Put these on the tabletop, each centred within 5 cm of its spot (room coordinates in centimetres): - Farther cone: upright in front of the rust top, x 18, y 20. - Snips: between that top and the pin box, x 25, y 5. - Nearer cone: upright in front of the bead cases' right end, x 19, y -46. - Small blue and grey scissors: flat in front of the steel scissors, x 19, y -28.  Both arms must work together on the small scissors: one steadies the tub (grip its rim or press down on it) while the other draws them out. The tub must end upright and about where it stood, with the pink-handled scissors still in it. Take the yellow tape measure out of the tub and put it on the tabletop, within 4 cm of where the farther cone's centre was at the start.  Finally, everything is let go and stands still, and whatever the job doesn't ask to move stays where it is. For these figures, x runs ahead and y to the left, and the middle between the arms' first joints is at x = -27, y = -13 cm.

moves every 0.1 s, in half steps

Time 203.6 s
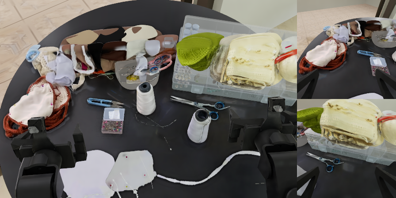C558 R561661343493538592600499507099e581670228 L446661332493539592600498508099e445670215

R493500493500494500495 L513502507500504500500
R487500491498490500495 L525504514500506502500
R474502476496478500493 L556508529500514502500
R459504462496466498500 L584510546498522500500
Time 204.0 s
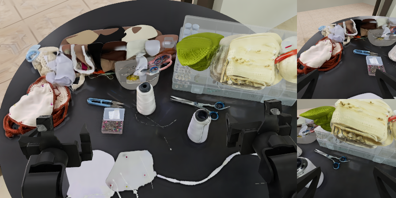C558 R558661341485539591599501516093e583670227 L450662333496540592600499505099e445670216

R445512461496464496500 L611512560498528500493
R431518466496464498500 L623514567500528500493
R423522481498474500500 L627520567498530500494
R432528494498484498500 L629522566496532502500
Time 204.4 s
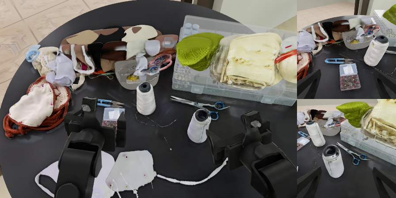C558 R543663334463540584592499540091e588668225 L475665346517541590598499482091e449670231

R449528504496494498500 L611520558496528502500
R461526509 L600518553498524502500
R475514508 L573514537498516502500
R489506507 L550512524498510502500e496490542
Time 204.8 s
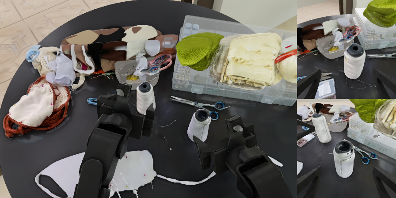C558 R537668333462543582590499543091e586669225 L492667354529542586595499469090e453669242

R499502510 L527506514e490492525
R499500508 L515502507500506502500
R499500508 L495502506
R499500508 L493502505
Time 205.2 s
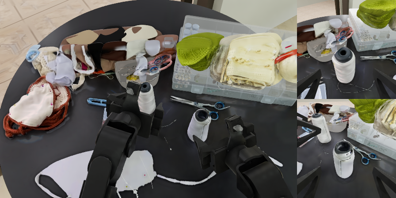C558 R537668334462542582591499542091e585669225 L496668355531542585594499466090e453668244

R497500508 L492502505
R498502504 L492502505
L493500505
L496498504
